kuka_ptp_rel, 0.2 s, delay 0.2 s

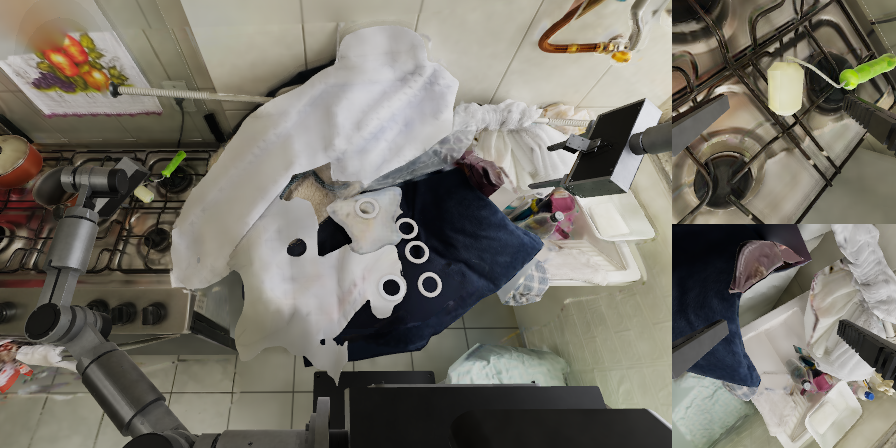R joints 33 54 -9 -76 107 78 -20, 512 -288 346, 43 23 -87, 82 -50 27, 92. L joints 6 38 -11 -49 -73 63 -52, 601 737 109, 47 19 -86, 74 -62 26, 92. Camera 83 159 893, 47 0 -88, 0 -100 0

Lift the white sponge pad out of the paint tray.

R: PTP_REL {A1 -0.20, A2 -0.10, A3 -0.11, A4 0.09, A5 0.01, A6 -0.03, A7 -0.07}
